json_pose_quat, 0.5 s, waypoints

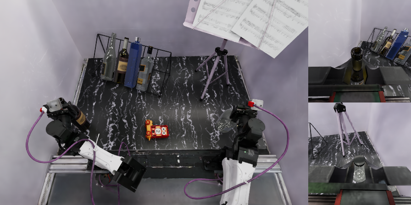R 217 -353 222, 97 -21 -10, -21 -98 0, 31. L 221 464 258, 95 30 5, 30 -95 1, 29. Camera -180 33 944, 51 2 -86, 0 -100 -2
{"right": {"position": [0.217, -0.353, 0.222], "rotation": [0.068, 0.738, -0.078, 0.666], "gripper": 0.031}, "left": {"position": [0.221, 0.464, 0.258], "rotation": [0.109, -0.680, -0.109, -0.717], "gripper": 0.029}}

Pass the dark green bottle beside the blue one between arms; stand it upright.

{"right": {"position": [0.217, -0.354, 0.220], "rotation": [0.068, 0.740, -0.079, 0.664], "gripper": 0.065}, "left": {"position": [0.220, 0.463, 0.261], "rotation": [0.113, -0.676, -0.109, -0.720], "gripper": 0.062}}
